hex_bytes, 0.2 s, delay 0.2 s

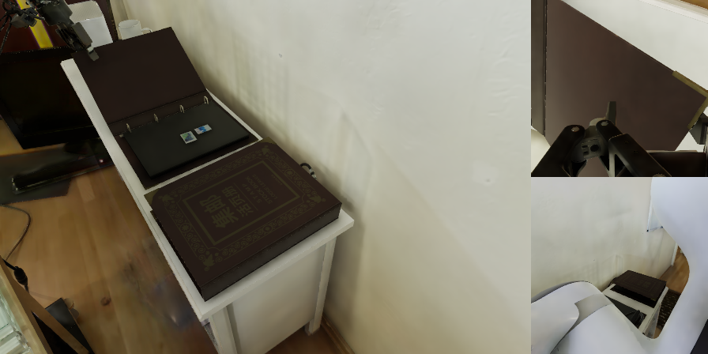R -535 435 984, 34 94 -2, -72 28 63, 65. Camera 570, -2 69 72, 100 3 0

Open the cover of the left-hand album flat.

8378988DB7EA7CF80D364
